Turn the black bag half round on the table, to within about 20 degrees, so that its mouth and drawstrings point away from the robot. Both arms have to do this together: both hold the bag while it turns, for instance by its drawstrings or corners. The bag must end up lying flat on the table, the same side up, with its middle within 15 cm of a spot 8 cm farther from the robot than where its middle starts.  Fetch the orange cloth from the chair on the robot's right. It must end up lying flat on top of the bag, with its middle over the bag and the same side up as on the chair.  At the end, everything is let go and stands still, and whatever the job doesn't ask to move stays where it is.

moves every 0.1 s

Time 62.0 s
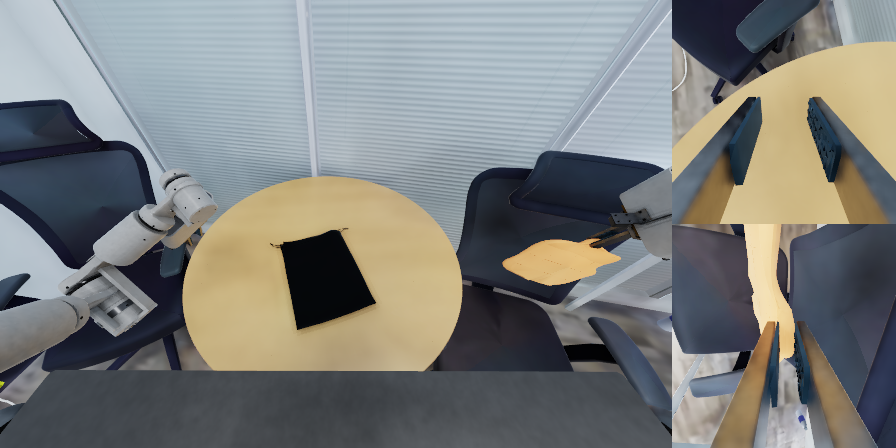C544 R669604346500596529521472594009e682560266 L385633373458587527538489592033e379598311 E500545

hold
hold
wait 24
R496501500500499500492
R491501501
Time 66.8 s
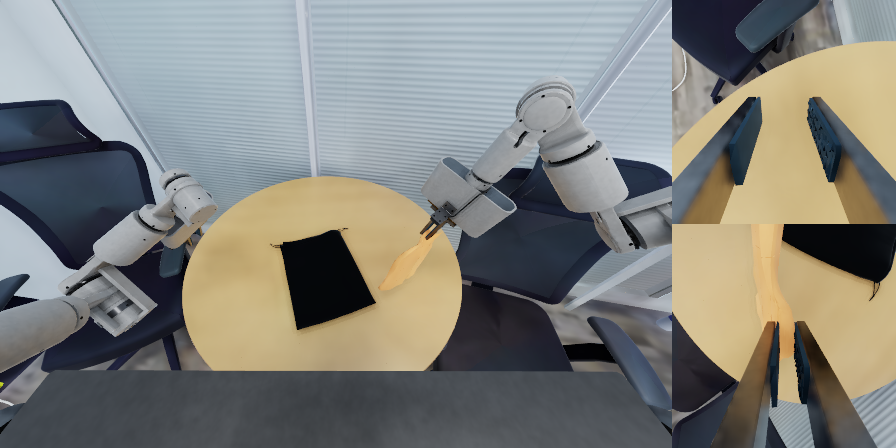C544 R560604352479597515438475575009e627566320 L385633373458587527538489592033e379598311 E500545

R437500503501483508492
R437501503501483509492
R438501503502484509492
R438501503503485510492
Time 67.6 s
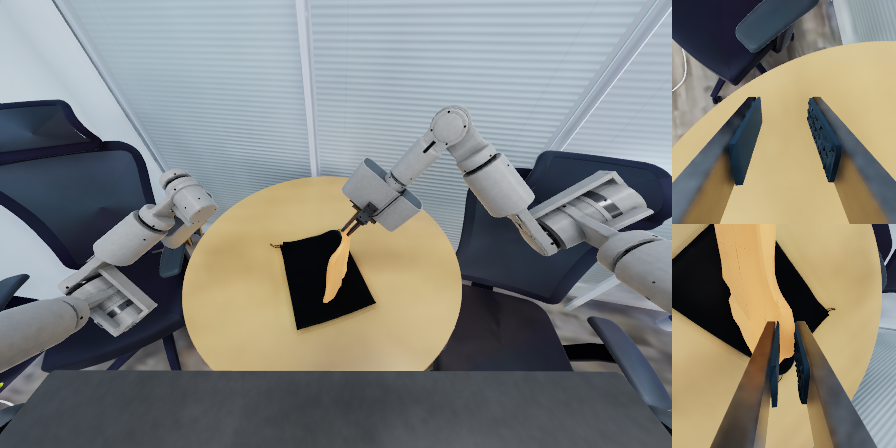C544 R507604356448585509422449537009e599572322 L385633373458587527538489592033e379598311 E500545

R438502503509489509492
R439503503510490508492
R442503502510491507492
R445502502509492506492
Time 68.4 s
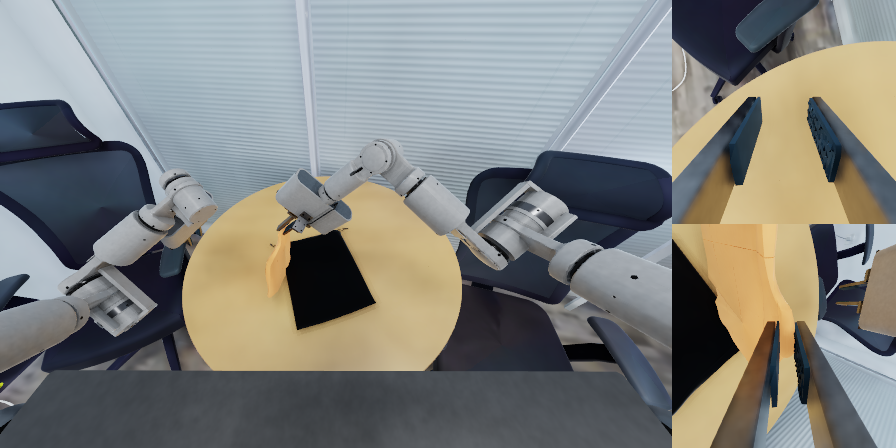C544 R466606358432572514428431508009e576575317 L385633373458587527538489592033e379598311 E500545

R472501501502499503492
R477501500
R484501500500500501492
R487500500500499502492
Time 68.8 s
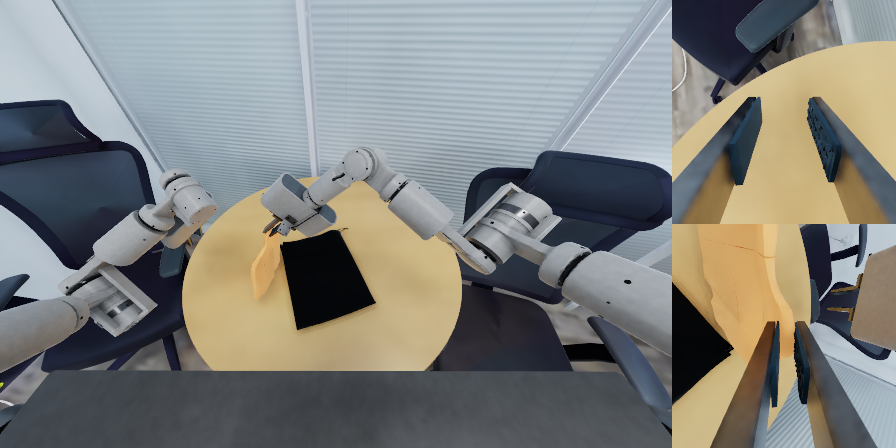C544 R456607358430570514430429506009e568574315 L385633373458587527538489592033e379598311 E500545

R493500501
hold
hold
hold
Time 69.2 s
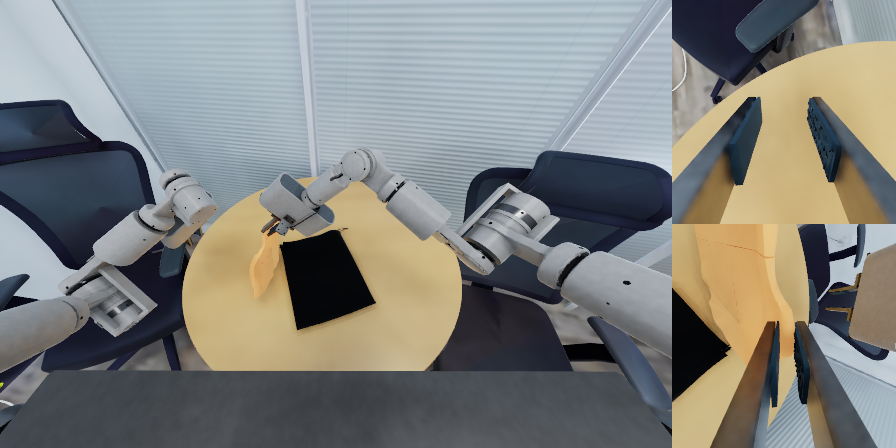C544 R455607358429569514431428506009e567574314 L385633373458587527538489592033e379598311 E500545

hold
hold
hold
hold
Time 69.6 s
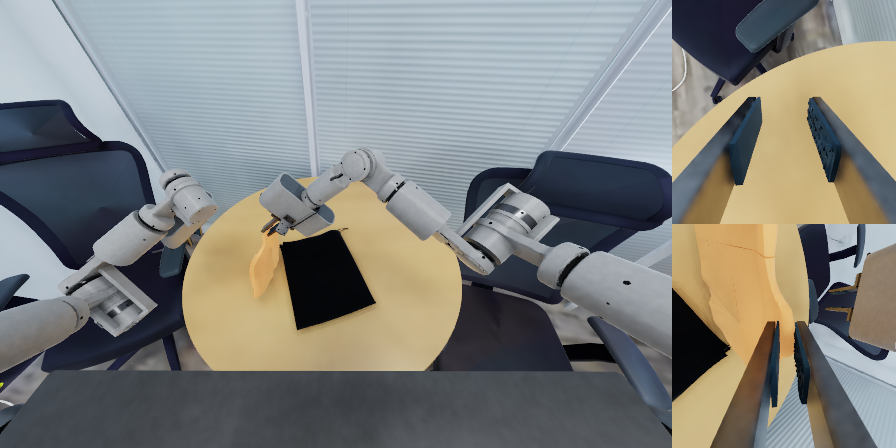C544 R455607358429569514431428506009e567574314 L385633373458587527538489592033e379598311 E500545

hold
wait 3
R505504501500501499492
R509508502
R517513500500501498492
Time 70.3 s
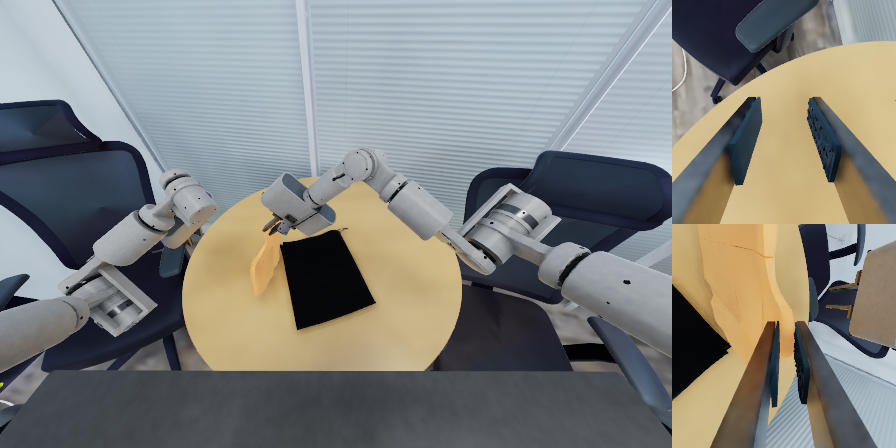C544 R457608359430569515431428506009e569575315 L385633373458587527538489592033e379598311 E500545

R524518498499500497492
R532515498499500496492
R537510498500500495492
R539509498500500494492e531502509
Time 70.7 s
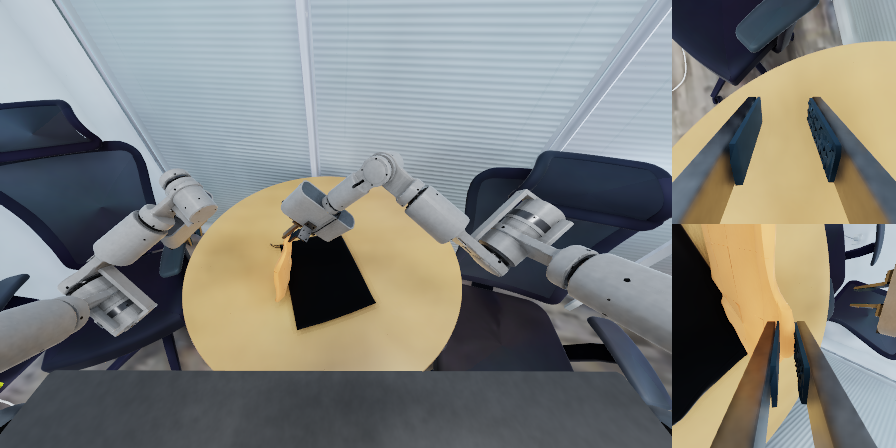C544 R470614357434574514426433507009e579579317 L385633373458587527538489592033e379598311 E500545

R539509497499500494492e530501507
R538511498500500495492
R537513498500501495492
R536516497499501494492
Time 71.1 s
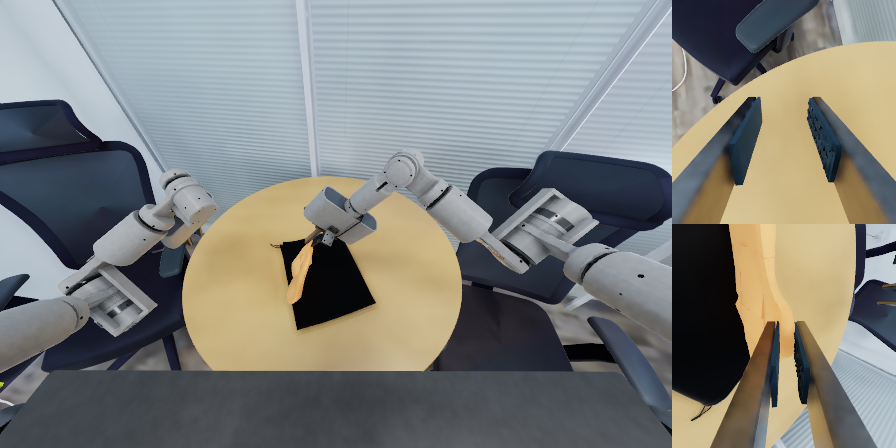C544 R486618357440579514421439507009e591581319 L385633373458587527538489592033e379598311 E500545

R536518497499500494492
R534520498499500494492
R533522498500500494492
R530526497500500494492
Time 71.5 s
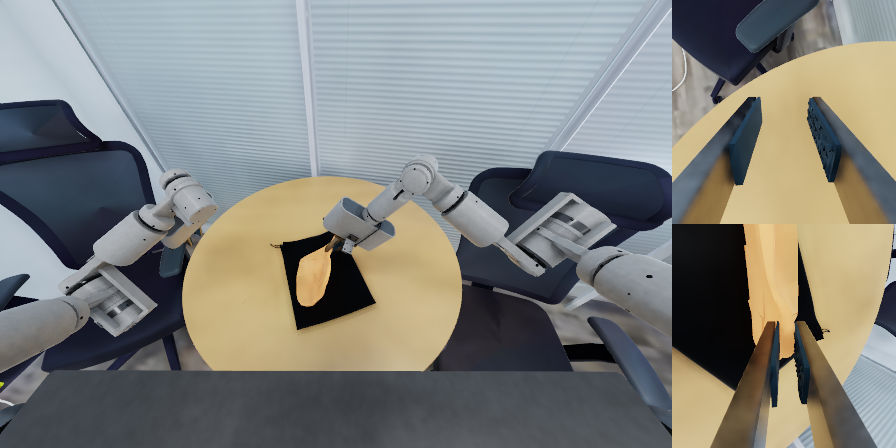C544 R500627355447584513416446507009e600584319 L385633373458587527538489592033e379598311 E500545

R528528498499500494492
R524531498499500493492
R522533498499500493492
R517534498499500493492
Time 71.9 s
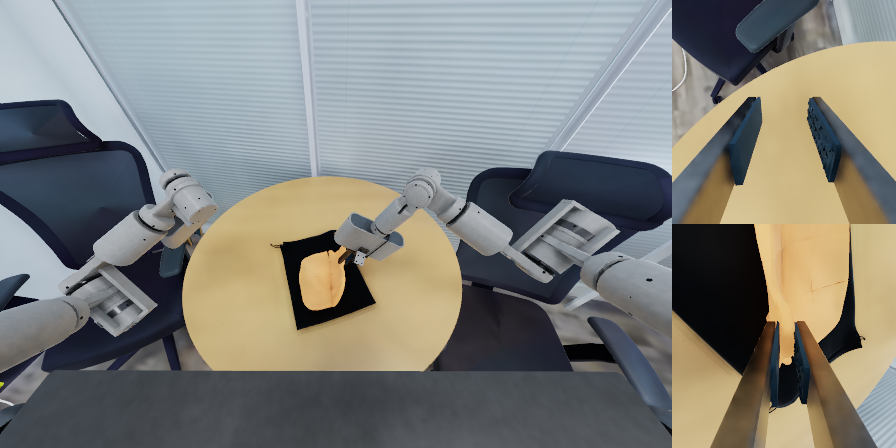C544 R510639354456589512411455508009e604587318 L385633373458587527538489592033e379598311 E500545

R514534499499501493492
R510530500500500494492
R506526499500500495492
R503521499500500496492
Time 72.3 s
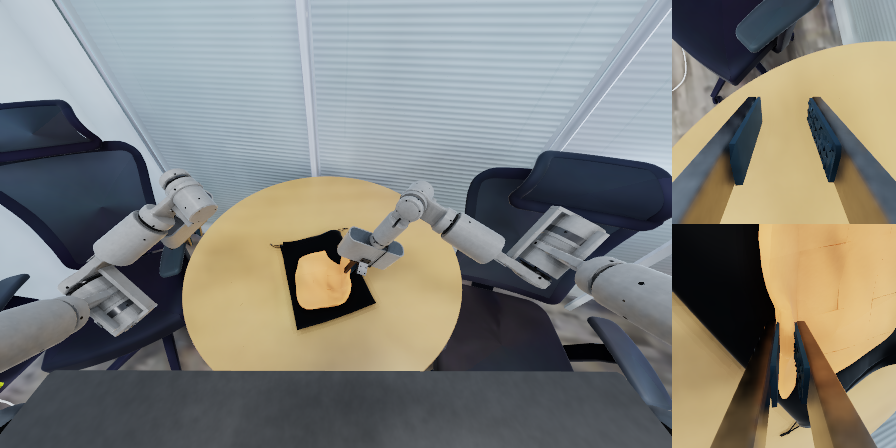C544 R514651354464592512408463508009e603590317 L385633373458587527538489592033e379598311 E500545

R502518500499500497492
R501513500
R500509499500500498492
R500505500
